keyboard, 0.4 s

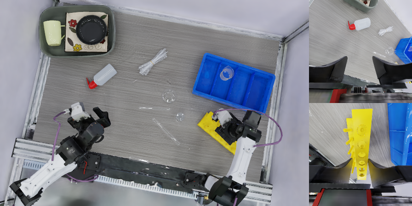R 343 1432 44, -28 94 19, 65 4 76, 53. L -239 1331 105, -1 66 75, 90 -33 30, 86. Camera 1526, 1 99 12, 100 -1 0

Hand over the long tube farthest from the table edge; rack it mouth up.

R> d1 r28 w3 i1 L> d42 f18 s4 k7 q2 l2
